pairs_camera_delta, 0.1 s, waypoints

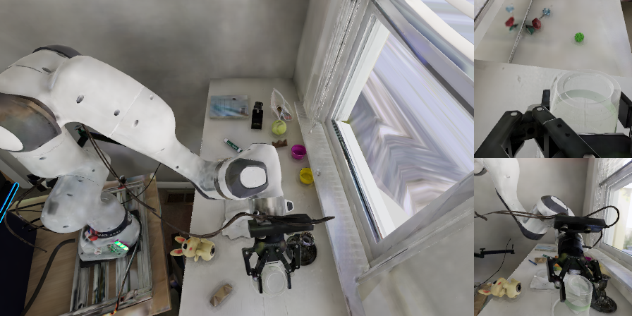R 91 311 562, 10 99 -8, -99 9 -11, 66. Camera 720, 0 -63 -77

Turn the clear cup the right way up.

position x=-13 y=-20 z=-13 rotation rx=+28.7 ry=-6.9 rz=+3.3 grip=-1
